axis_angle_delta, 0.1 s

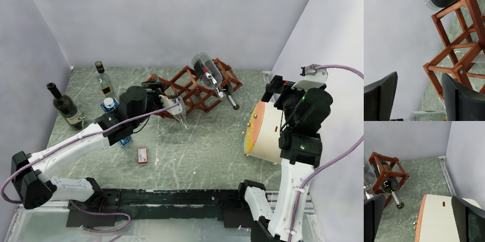R 262 -357 418, 98 -17 -11, -18 -98 -3, 87. L 324 41 332, 82 -54 -18, -41 -33 -85, 59. Camera -191 -10 947, 52 -4 -85, 0 -100 4

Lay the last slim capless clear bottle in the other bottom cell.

right position: 0.0 -0.8 0.5; rotation: -0.43 0.04 -0.90 2.9
left position: -2.3 5.8 -0.2; rotation: -0.34 0.93 -0.10 15.7; gripper: 5.8
